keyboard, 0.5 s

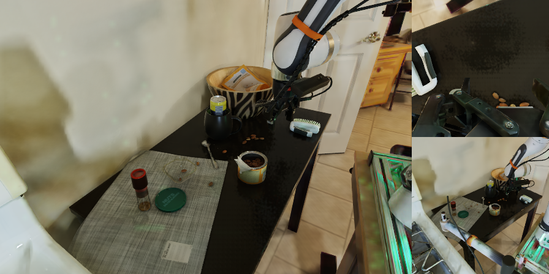R 235 450 750, 2 100 -3, -80 0 -60, 88. Camera 537, -2 54 84, 100 4 0

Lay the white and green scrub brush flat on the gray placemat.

> d48 f8 w34 q8
